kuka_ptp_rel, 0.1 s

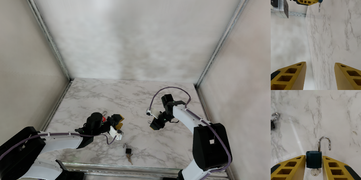R joints 14 96 65 -50 -28 -50, 295 -154 94, 3 48 -87, 91 -38 -19, 24. L joints -35 84 27 35 15 89, 290 33 128, 55 -74 -37, -34 21 -92, 40. Camera -86 -49 825, 67 2 -74, 5 -100 2

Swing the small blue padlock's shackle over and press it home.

R: PTP_REL {A1 -0.43, A2 0.86, A3 0.69, A4 -0.92, A5 -0.91, A6 -7.35}
R: GRIP(0.0)
L: PTP_REL {A1 -1.82, A2 2.21, A3 1.09, A4 1.69, A5 -0.42, A6 1.06}
L: GRIP(40.3)
